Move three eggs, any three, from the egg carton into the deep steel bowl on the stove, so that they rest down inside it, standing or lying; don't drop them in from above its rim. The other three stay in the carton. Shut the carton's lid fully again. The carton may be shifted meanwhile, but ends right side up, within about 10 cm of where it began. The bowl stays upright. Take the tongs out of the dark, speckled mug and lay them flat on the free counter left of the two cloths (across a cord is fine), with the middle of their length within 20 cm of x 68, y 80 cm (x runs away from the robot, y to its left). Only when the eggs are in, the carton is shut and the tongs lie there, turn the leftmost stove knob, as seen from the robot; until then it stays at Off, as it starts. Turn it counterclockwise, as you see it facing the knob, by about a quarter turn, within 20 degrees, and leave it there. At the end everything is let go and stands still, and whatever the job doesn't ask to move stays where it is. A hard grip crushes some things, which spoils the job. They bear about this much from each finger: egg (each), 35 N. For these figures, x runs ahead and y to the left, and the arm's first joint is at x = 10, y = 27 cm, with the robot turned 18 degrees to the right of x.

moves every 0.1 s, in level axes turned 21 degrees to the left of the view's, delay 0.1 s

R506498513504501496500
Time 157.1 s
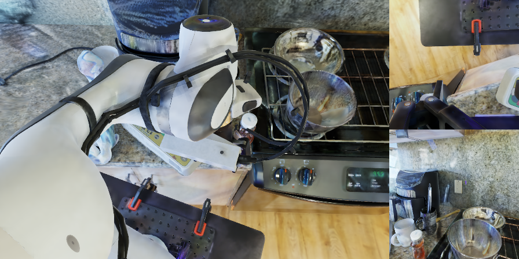C520 R421550295500596473427519566089e333452240

R512495525508502492500
R521491547515504486500
R527487564520506481500
R530484578525508478500
R532483585527509476500
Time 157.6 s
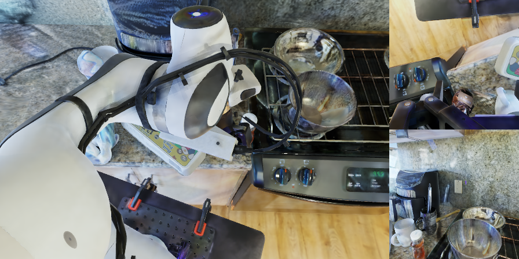C520 R428547308514598486432519571089e333451240

R533483587528509475500
R534484587528509475500
R535485586528509476500
R539486583527509475500
R539488576525508477500
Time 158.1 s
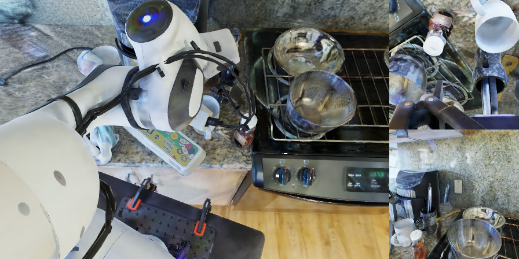C520 R441539341546587519445511583089e334449248

R536490571523507479500
R529493557518506485500
R525492547514504488500
R517492531509503493500
R511493518505502496500
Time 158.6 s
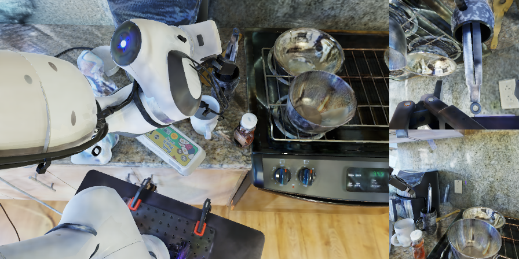C520 R451537362566567534453501588089e334447275

R506493509503501498500
R504493506
R503494505
R503495504
R503496503
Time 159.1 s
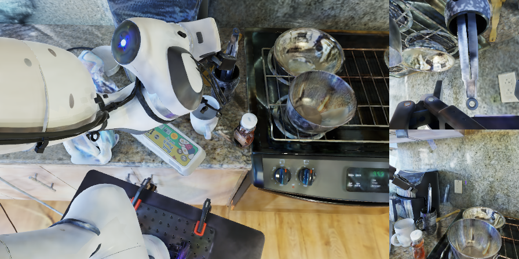C520 R452536365567565535454499589089e334448280

R502497502
R501498501
hold
hold
hold
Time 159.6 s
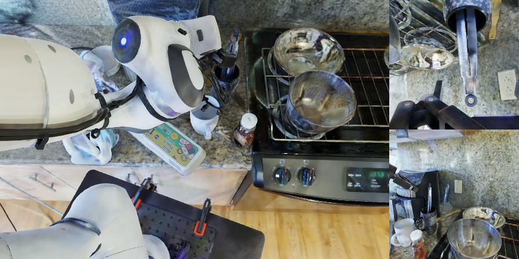C520 R453535366568564535454499589089e334448282

hold
R510506504499500499478
R520511509499500499478
R529518513500500500482
R535521517500500500492
R534522518
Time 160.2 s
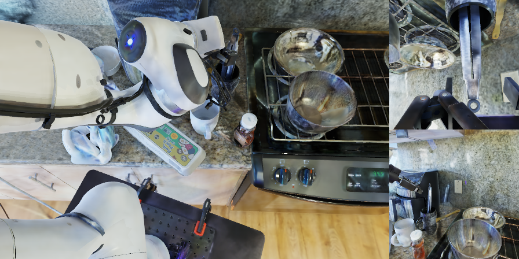C520 R458538368569564534455501589066e337449289

R531520519
R527518518
R524516517
R517509513502500501460
R511502509502500500460
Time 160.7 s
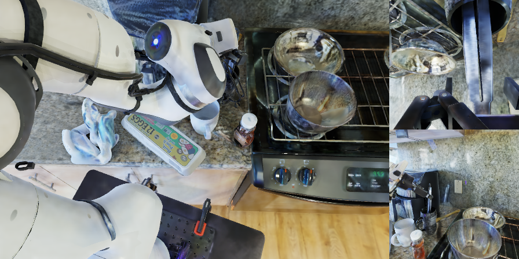C520 R468547372568565534454502589065e347452303

R505496507502500500460
R502495506502500500460
R501495505502500500460
R501495504502500500467
R501495503502500500468
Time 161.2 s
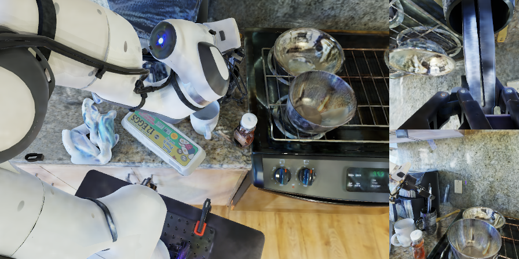C520 R469548374568565534454501589032e349453305

R501496502502500500468
R501497502501500500468
hold
hold
hold
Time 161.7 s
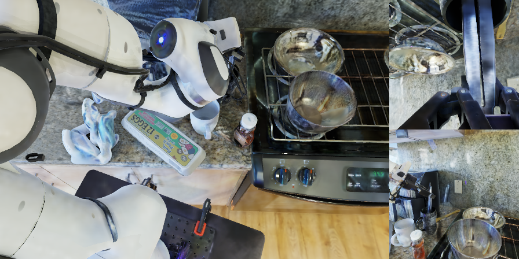C520 R470547374568564535455499589032e350453305

hold
hold
hold
hold
hold
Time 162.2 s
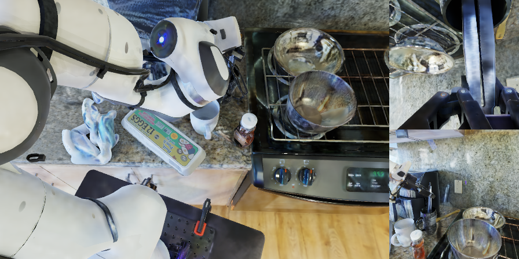C520 R470547374568564535454500589032e350452304

R500486499
R500471499
R499449499
R498436499
R497432499
R497448499499499503490
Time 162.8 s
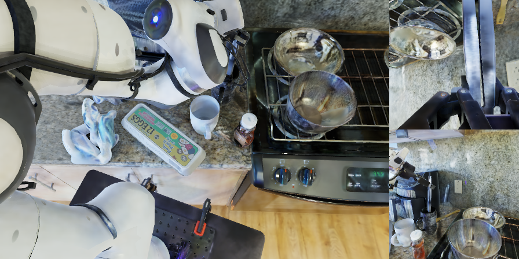C520 R470531375570562535455500589032e347448294

R498442499499499503490
R488437496498500504490
R478425494498501505490
R450447489496503508490
R425470482495505511490
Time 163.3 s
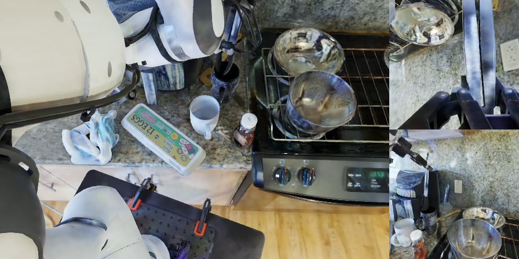C520 R468508375567566535454499589032e345444274

R406493474494506513490
R399504468493507513490
R400510462493508513490
R402511459494509513490
R405515463495510513490
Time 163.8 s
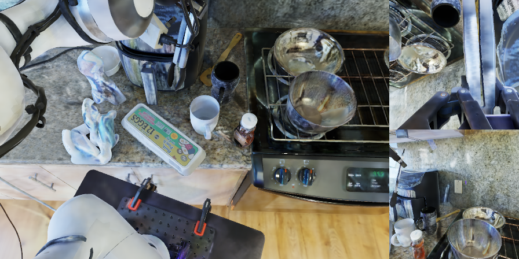C520 R435507371554580525458500591032e330448260

R406518468495511513490
R408524478495510514490
R410529486495510515490
R415535497494508516490
R419540506494507518490
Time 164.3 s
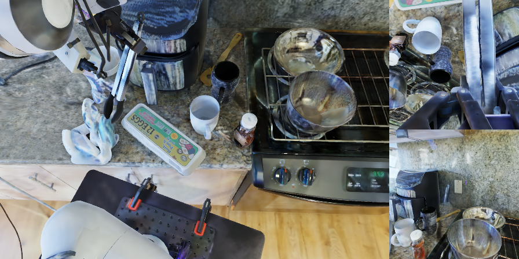C520 R401515366539591516463500593032e321454248

R424544517493506519490
R427548527493506520490
R430550534492506521490
R430551538491505522490
R430551542492505522490
